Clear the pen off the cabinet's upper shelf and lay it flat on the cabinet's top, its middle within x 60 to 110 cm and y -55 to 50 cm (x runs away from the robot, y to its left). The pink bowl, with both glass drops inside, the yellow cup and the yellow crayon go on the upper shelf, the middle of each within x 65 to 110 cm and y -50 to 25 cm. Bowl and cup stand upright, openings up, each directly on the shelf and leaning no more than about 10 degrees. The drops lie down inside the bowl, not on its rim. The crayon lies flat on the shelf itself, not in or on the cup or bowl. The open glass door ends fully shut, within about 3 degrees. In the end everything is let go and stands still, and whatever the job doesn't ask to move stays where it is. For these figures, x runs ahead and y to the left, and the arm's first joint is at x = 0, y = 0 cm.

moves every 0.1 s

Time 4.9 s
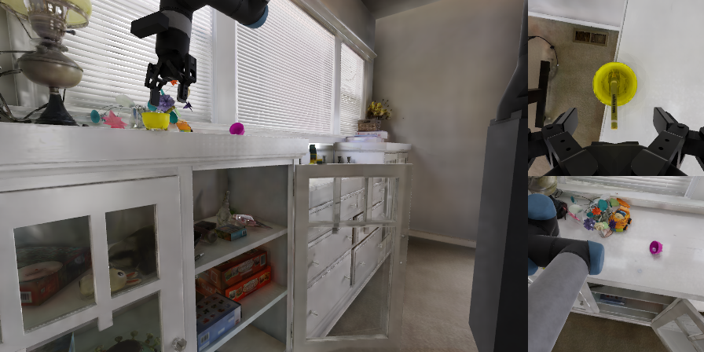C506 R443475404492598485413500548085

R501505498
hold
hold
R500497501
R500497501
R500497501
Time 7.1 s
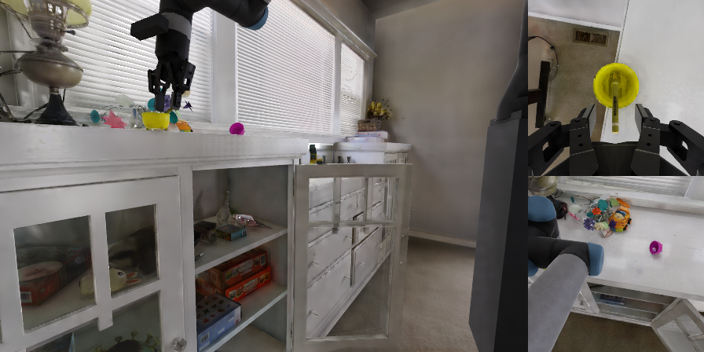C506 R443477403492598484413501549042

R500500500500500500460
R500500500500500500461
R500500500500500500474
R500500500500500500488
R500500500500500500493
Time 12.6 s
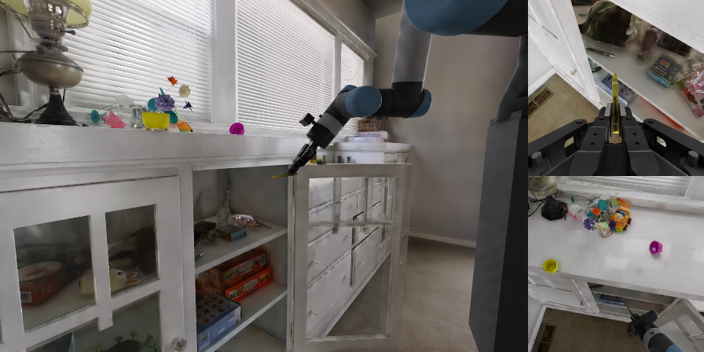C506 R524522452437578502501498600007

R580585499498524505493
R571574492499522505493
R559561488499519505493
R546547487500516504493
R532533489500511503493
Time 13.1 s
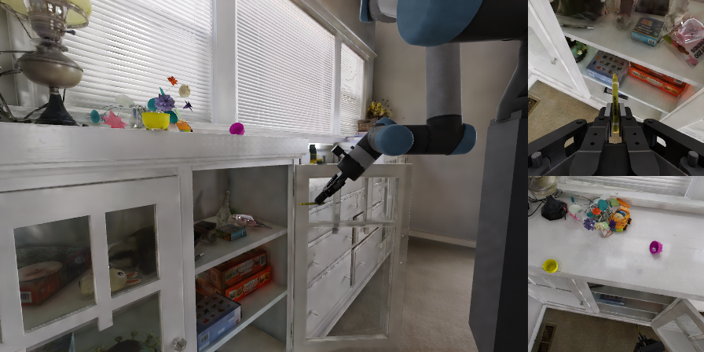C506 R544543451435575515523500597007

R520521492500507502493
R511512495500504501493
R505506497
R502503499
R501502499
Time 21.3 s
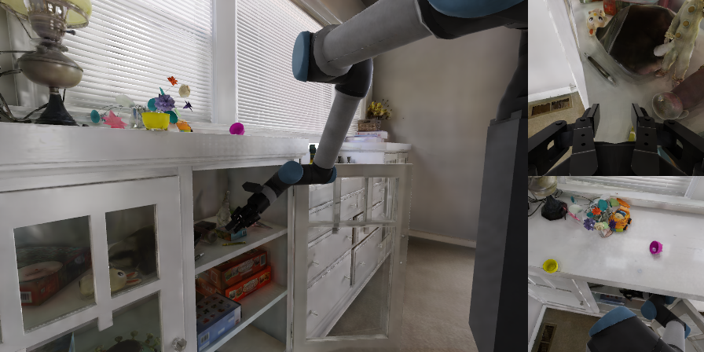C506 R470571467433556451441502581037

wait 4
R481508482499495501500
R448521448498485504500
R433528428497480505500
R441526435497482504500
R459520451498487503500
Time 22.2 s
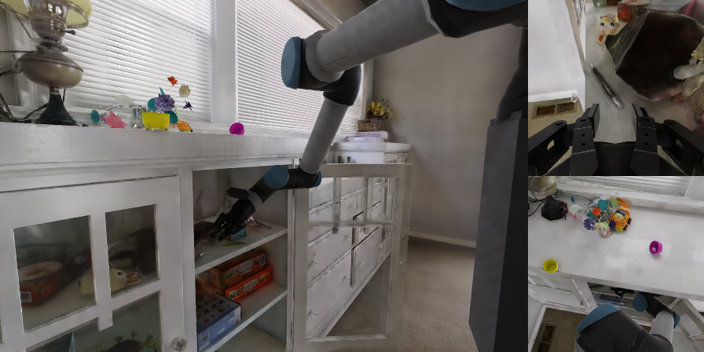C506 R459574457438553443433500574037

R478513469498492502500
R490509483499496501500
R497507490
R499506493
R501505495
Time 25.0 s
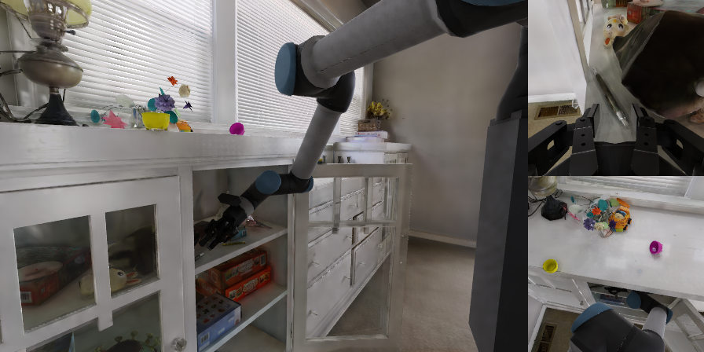C506 R452578449440552438428500569037

R496506494
R496506494
R496505494
R497505494
R497505494
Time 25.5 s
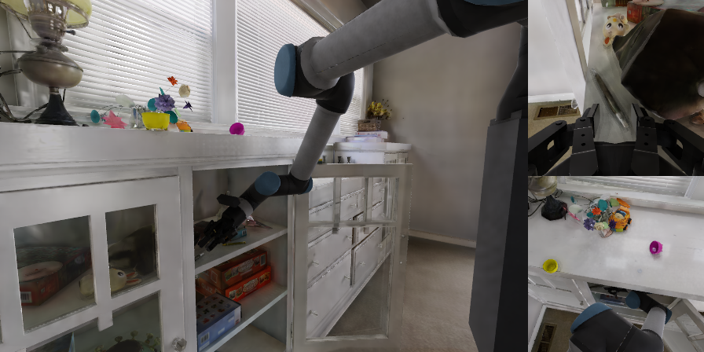C506 R452579449440552438428500569037

R497506494
R497506494
R497506494
R496506494
R496506494
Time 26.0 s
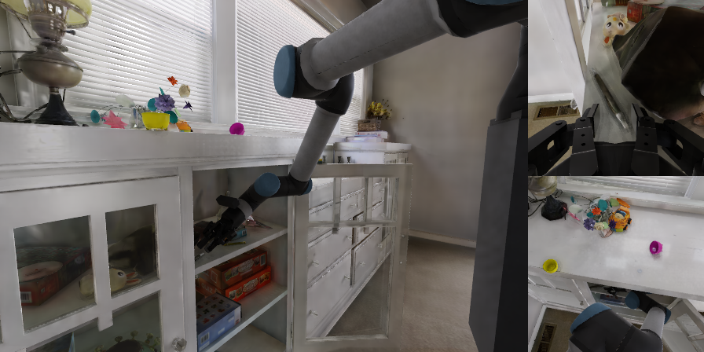C506 R451579448440552438428500569037

R496506494
R497506493
R497506493
R497506493
R497506494
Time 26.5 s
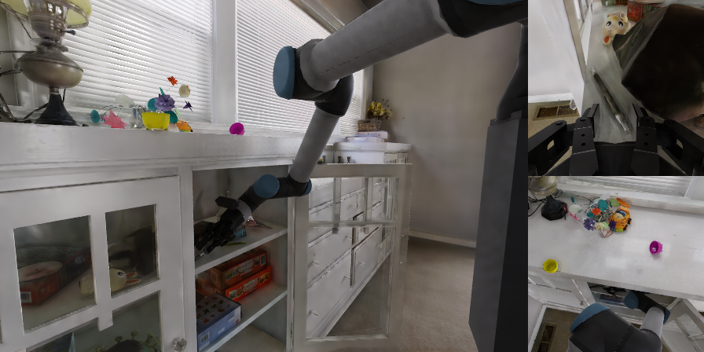C506 R450580447440552438428500569037

R497506494
R497505494
R497505494
R497505494
R496506494
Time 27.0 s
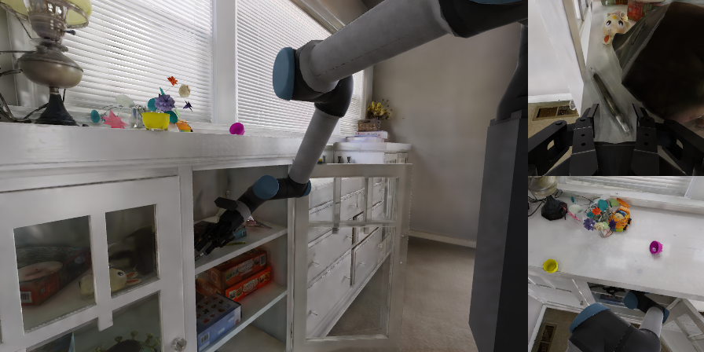C506 R450581447440552438428500569037

R496506493
R496506493
R497506493
R497506494
R497505494
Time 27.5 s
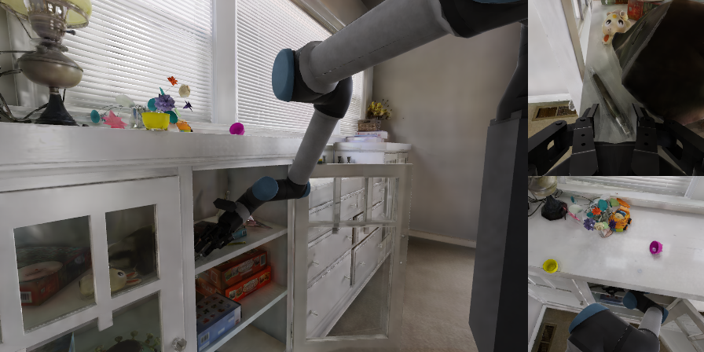C506 R449582446440552438428500569037

R498504495
R498504495
R499503496
R499503496
R499503496
R499502497
R500501498
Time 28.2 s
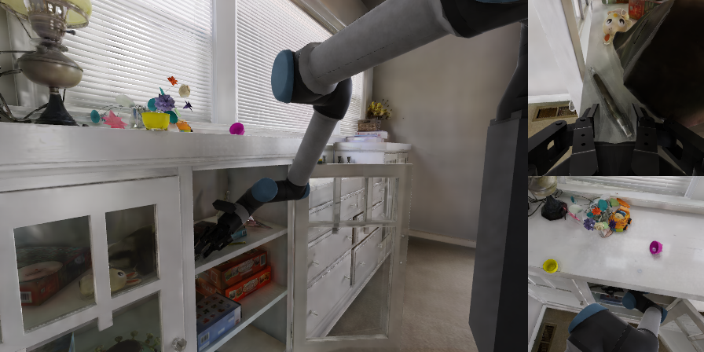C506 R449583445441551438428500569037

hold
hold
hold
R500500500500500500463
R500500500500500500463
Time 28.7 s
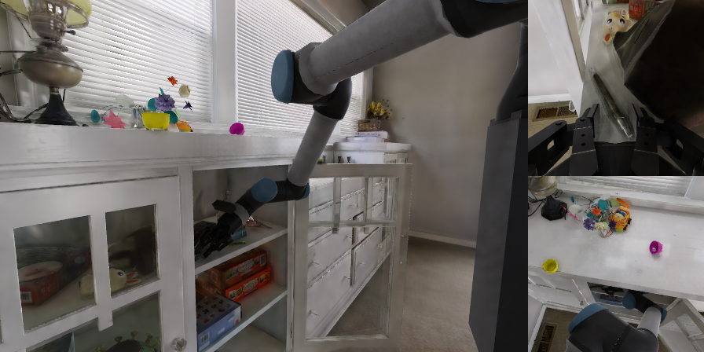C506 R449583445441551438428500569037

R500500500500500500463
hold
R500500500500500500473
R500500500500500500487
R500500500500500500488
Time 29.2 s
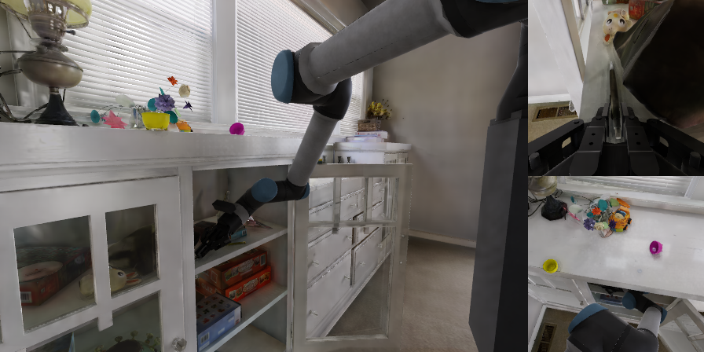C506 R448583445441551438428500569012

R500500500500500500488
R500500500500500500488
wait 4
R510492502
R520484504500502500490
R537470506500507500490
R550458509500512500490
R559451508501518500490
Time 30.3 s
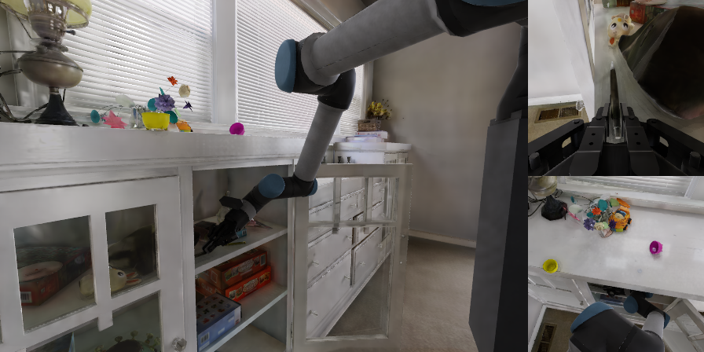C506 R456578445438551440431501572012

R564447507501524500490
R564447504501528500490
R563447502501531500490
R562446499500532500490
R561445496500532500490
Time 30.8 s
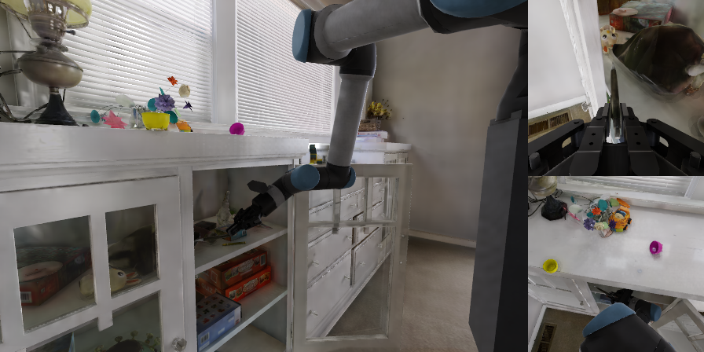C506 R475564445424552460454501589011

R561440492500529501490
R562436488501526501490
R547448491501518501490
R544443487501508501490
R541439484501499500490
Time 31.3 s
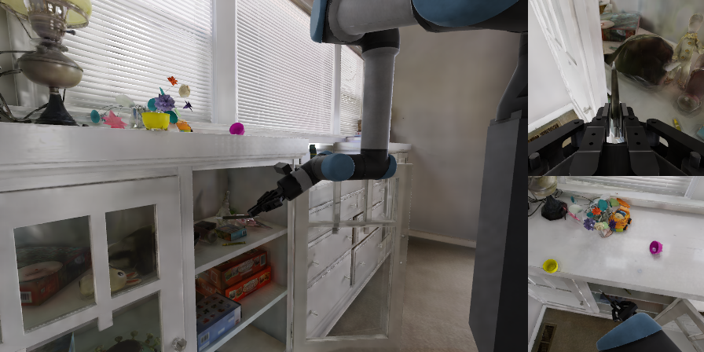C506 R491548442417552478475501597011

R537429479500489500490
R533421475500481500490
R524437480500483500490
R514432479500480501490
R507428478500478501490
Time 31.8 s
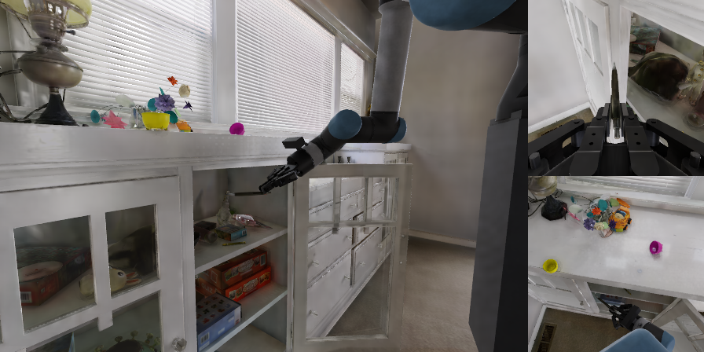C506 R499528435422552465460501592011

R496421479501478501490
R487414480501478500490
R487432485501484500490
R478431489501489500490
R472430492501493500490
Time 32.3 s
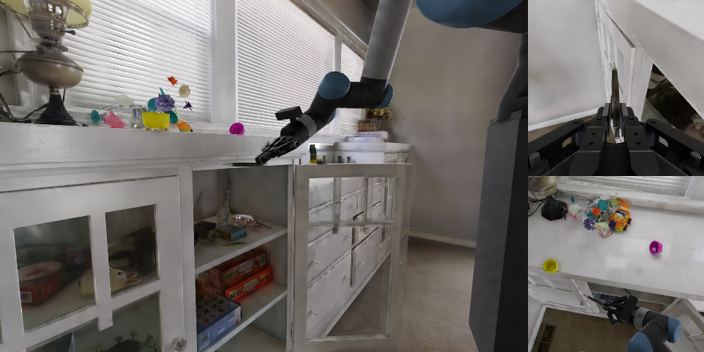C506 R496506429430551451443501582011

R463426497501496500490
R456421501
R464438502
R460438507
R456438511
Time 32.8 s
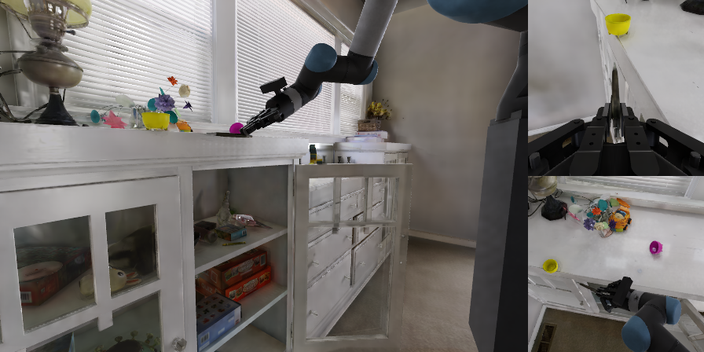C506 R485487429431552449441501581011

R451436517
R446433523
R457448519
R463455520
R468462520
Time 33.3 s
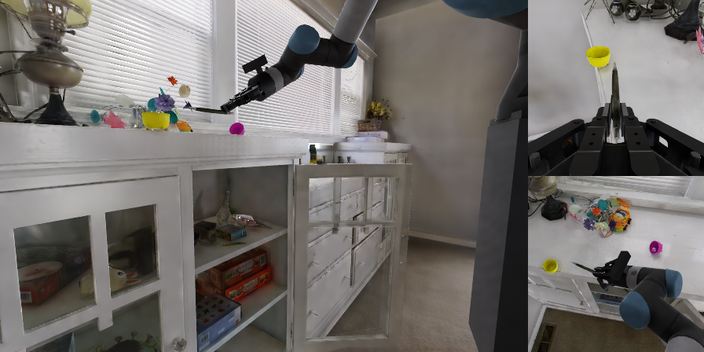C506 R472471434431552449441501581011

R477471516
R484480511
R490488507
R495493504
R497496502
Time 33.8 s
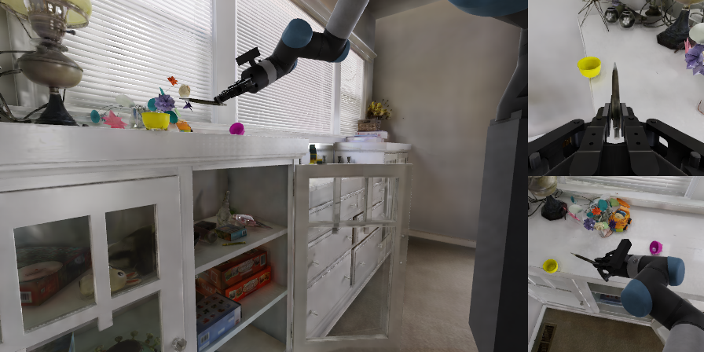C506 R468466438431552449441500581011

R498497501
R499498501
hold
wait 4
R493513502
R479540506
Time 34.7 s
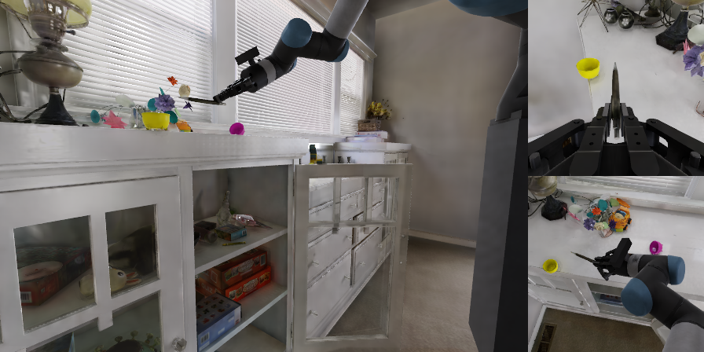C506 R467466438431552450441500581011

R465567507
R461574506
R469560504
R479540501
R489523500
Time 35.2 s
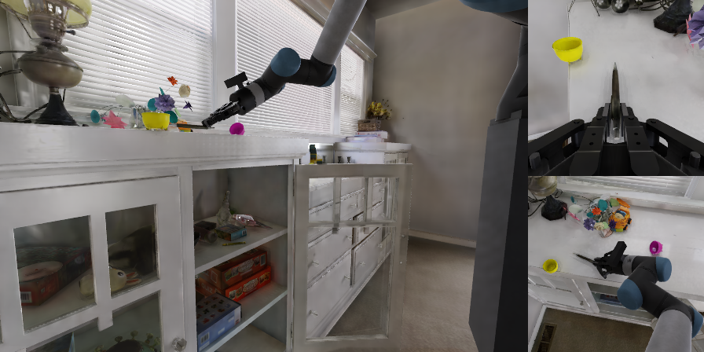C506 R458482440431552450441500581011

R494511500
R497506500
R499503500
hold
hold
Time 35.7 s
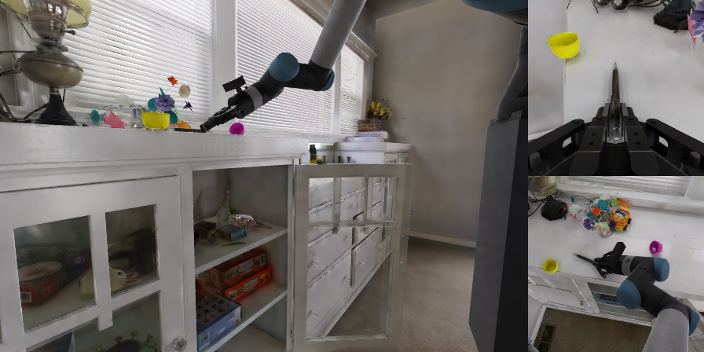C506 R457485440431552450441500581011

hold
hold
hold
R500499500500500500519
R500499500500500500519
R500499500500500500519
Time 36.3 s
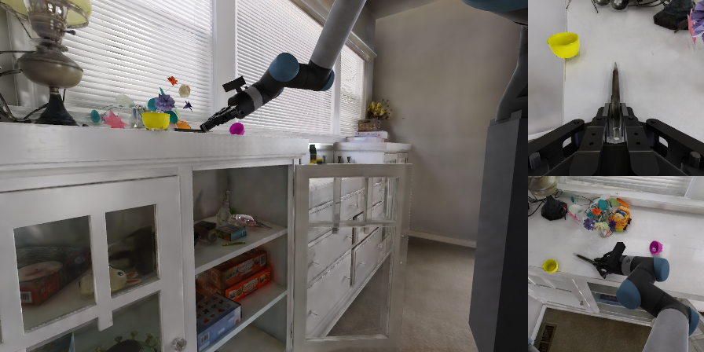C506 R457485440431552450441500581013

R500499500500500500519
R499488492500503499515
R497476484500507498500
R493463465501514496540
R490454448502521494540
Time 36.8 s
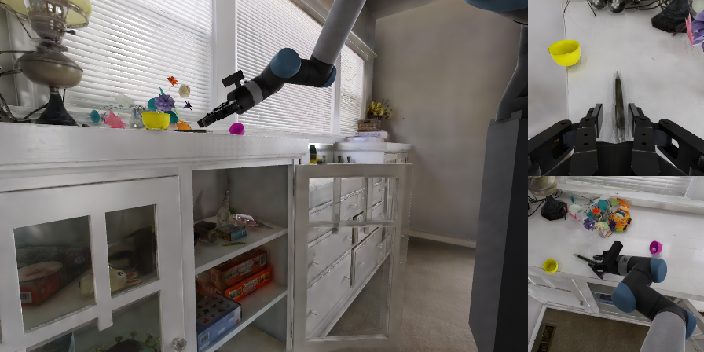C506 R456481436429553453446501584030

R487448435503526493540
R490458446503521494540
R490456441503523494540
R489454438503525493530
R488450431503528492516
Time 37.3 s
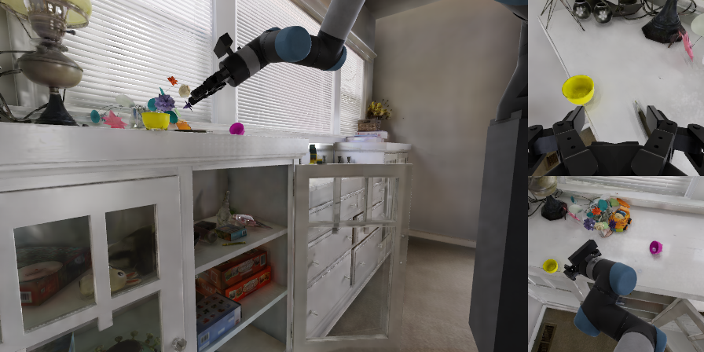C506 R452467418425560473467502594073

R491460445502522494515
R491460447502522495509
R492461448502521495500
R493466454502519495500
R494470460502517496500
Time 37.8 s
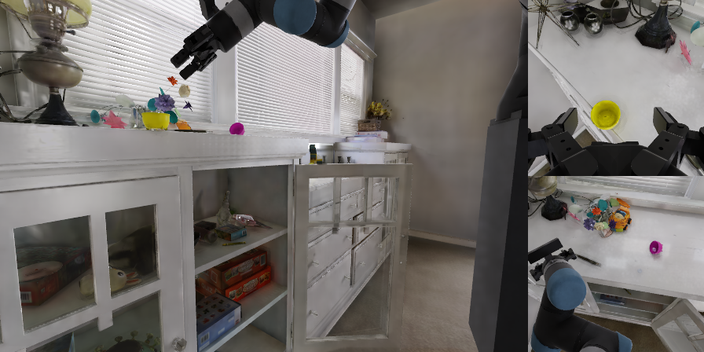C506 R449456402425566491490501599085

R496479472502512497500
R497486483501508499500
R499492490501504499500
R500495495
R500497498
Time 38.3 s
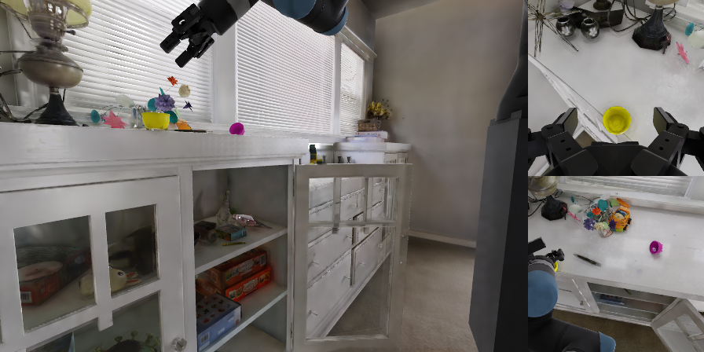C506 R448452396426567498498500600085

hold
hold
hold
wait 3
R496510501
R486532504
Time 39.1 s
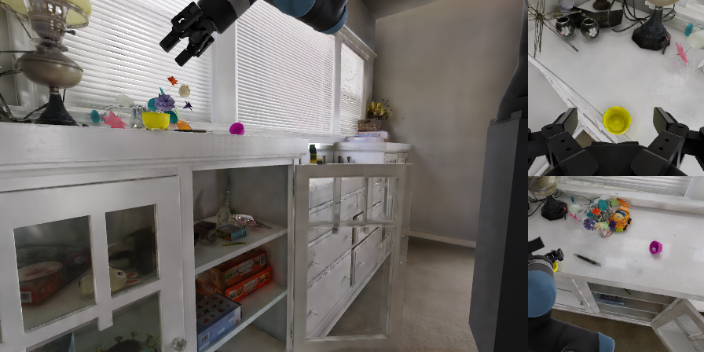C506 R448452396426567499498500600085

R475561505
R467588504
R465602501
R471593499
R480568498
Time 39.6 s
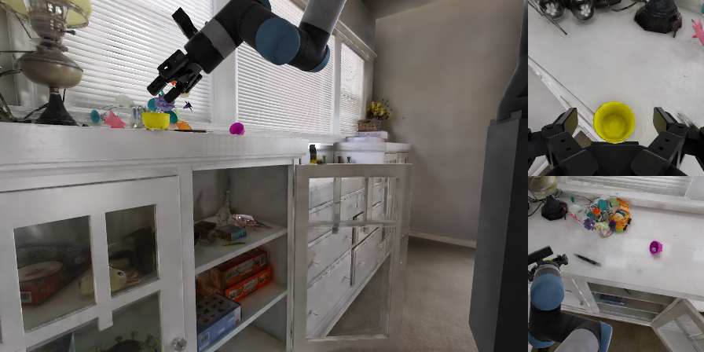C506 R440475397426567499498500600085

R488543498
R494524499
R497512500
R498506500
R498503500
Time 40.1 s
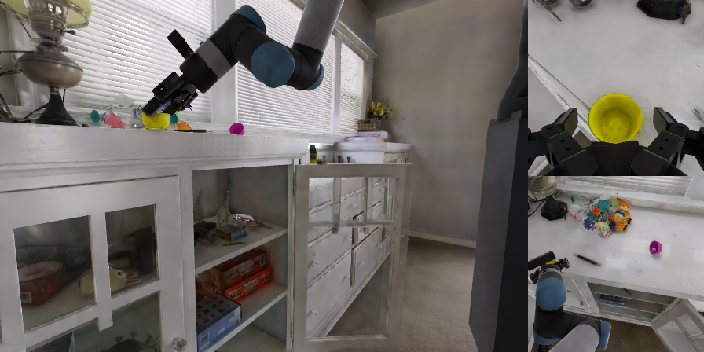C506 R438483397426567499498500600085

hold
hold
hold
R501498500
hold
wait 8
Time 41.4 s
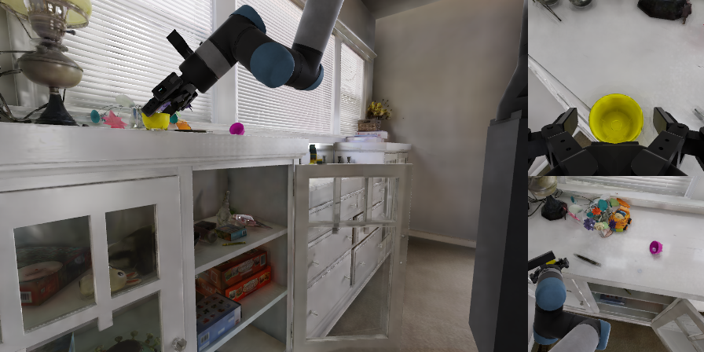C506 R437483396426567499498500600085

R500500501500500500460
R500500501500500500460
R500500501500500500460
hold
R499500500500500501460
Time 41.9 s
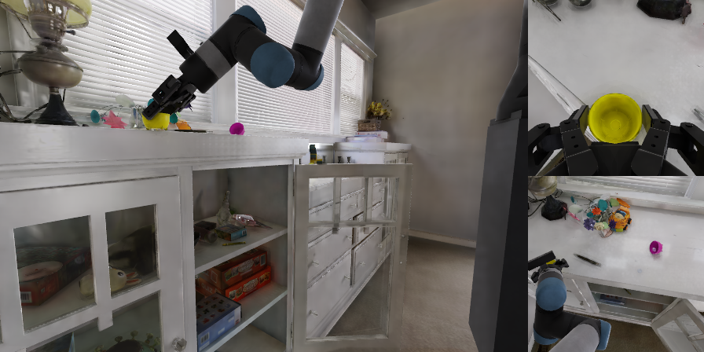C506 R438483397426567499498500600058

R499500500500500501460
R499500500500500500460
R500501500500500500460
R500502500500500500460
hold
hold
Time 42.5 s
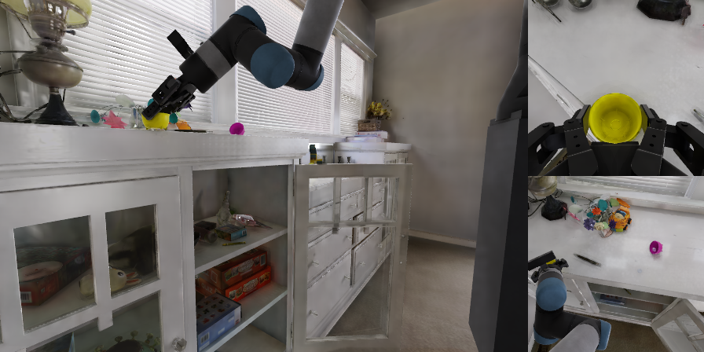C506 R437483397426567499498500600055

hold
hold
R503487498500502500490
R507474497500503500490
R522461489500509500490
R536453482500515500490
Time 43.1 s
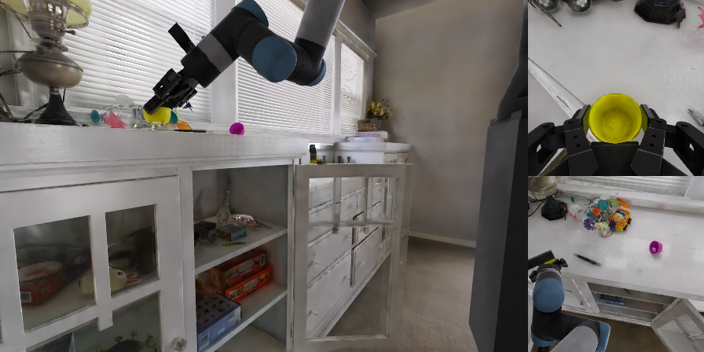C506 R438480397426567500500500600055

R541455479500517500490
R542459478500518500490
R531470483500513500490
R520480488500509500490
R511488492500505500490
